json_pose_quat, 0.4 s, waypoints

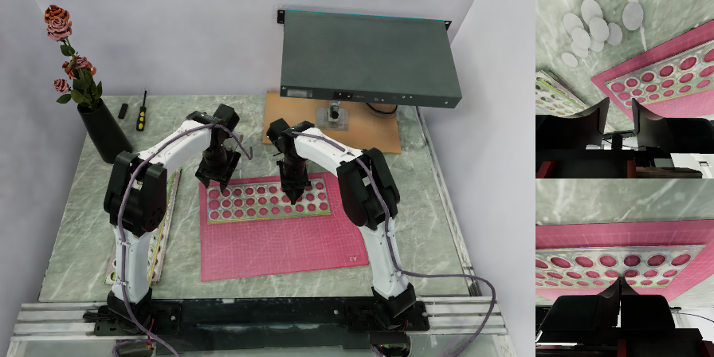R 328 -91 17, -1 -1 -100, 7 -100 1, 0. L 354 131 53, 10 -4 -99, -36 -93 0, 44. Camera -170 6 949, 52 -2 -85, -2 -100 1
{"right": {"position": [0.328, -0.091, 0.017], "rotation": [0.006, 0.999, 0.037, -0.005], "gripper": 0.000}, "left": {"position": [0.354, 0.131, 0.053], "rotation": [0.008, 0.982, -0.183, 0.053], "gripper": 0.044}}

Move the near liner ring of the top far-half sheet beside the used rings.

{"right": {"position": [0.326, -0.090, 0.014], "rotation": [0.004, 0.999, 0.042, -0.010]}, "left": {"position": [0.274, 0.138, 0.041], "rotation": [-0.002, 0.985, -0.175, 0.005], "gripper": 0.045}}
